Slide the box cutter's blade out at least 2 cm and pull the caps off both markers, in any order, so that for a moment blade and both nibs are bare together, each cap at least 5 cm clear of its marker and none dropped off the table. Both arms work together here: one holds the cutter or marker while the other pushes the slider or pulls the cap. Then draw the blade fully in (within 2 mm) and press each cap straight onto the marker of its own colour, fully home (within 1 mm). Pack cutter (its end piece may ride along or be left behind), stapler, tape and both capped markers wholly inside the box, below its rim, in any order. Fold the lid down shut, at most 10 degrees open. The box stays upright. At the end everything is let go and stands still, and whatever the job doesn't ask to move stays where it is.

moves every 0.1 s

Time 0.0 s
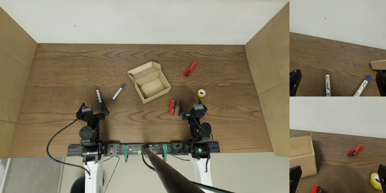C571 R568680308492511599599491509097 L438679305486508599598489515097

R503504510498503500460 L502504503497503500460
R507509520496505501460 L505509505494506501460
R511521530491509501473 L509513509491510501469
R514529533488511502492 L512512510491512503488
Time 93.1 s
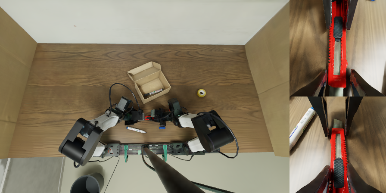C571 R514721290416554499500501600022 L499724289562578499500498400029

R501502499 L503499503
R502502500 L501499503
R502501500 L501499503
L501499503
L501499503
L500499503
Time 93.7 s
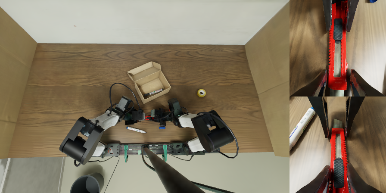C571 R514721290416554499500501600022 L500724289563578498500498400029

L500499503
L500499503
L500499503
L499499503
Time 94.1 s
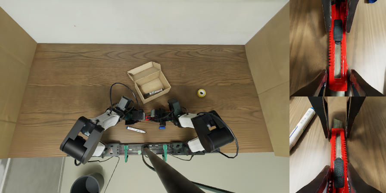C571 R514721290416554499500501600022 L500724289563578498498498400029

L499499502
L499499502
L499499502
L499499502
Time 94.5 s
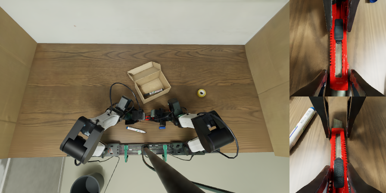C571 R514721290416554500500500600022 L500724289563578498499498400029

hold
hold
hold
hold
R501502500500501500478 L500500499499500500472
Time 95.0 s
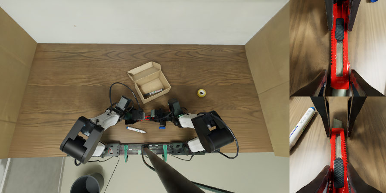C571 R514721290415553500500500600017 L500724290563578498499498400026

R502504499500501499478 L499502499499500500472
R500500500500500500488 L500500500500500500478
R500500500500500500489 L500500500500500500478
R500500500500500500489 L500500500500500500478
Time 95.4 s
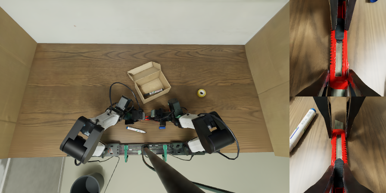C571 R514721290415553500500500600012 L500724289563578498499498400023

hold
R503504500499501498490 L496503501500499502490
R506508501498502497490 L492507501500497504490
R510508502499503496490 L490508502500497505490
R514508502499503496490 L487510502500496506490
R517508502499503496490 L488510501500496506490
R518507503499503496490 L488510501500497506490
R518507503499502496490 L488510501500497506490
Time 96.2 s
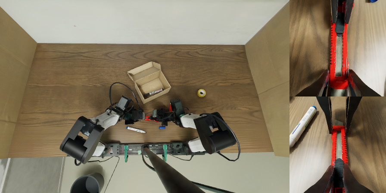C571 R518721290415553500500500600012 L500724289563578498499498400023

R518507503500502496490 L488510501500497506490
R518508502499502496490 L488509501500497506490
R517508501499502496490 L488510501500497506490
R517508502500502496490 L489509501500497506490
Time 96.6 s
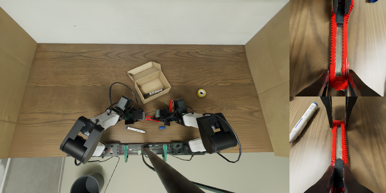C571 R521721290415553500500500600012 L500724289563578498499498400023

R517508502500502496490 L489509501500497506490
R515508502500502496490 L488509502500497506490
R513507504501503496490 L487510502501497506490
R512508504501503495490 L486510503502497507490
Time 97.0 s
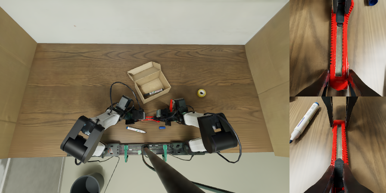C571 R522721289415553498499501600012 L501724289564577497499497400023

R512508504501503495490 L485510502502497507490
R511508505501503495490 L485511502502497507490
R511508505501503495490 L485511502502497507490
R509506504501502497490 L488508502502498505490
R508505503501502498490 L491506501501498504490
R507504502 L493504501501499503490
R507504502 L493504501501499503490
R504502503501501499490 L494504501
R501501503 L495503501501500502490
R498500503501501500490 L496502500
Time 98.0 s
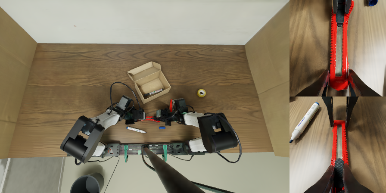C571 R522721289415553498499501600012 L501724289564577496499497400023

R498500503 L496502500501500501490
R499501501 L496501501
R500501501 L497501501
R500501502 L497501501
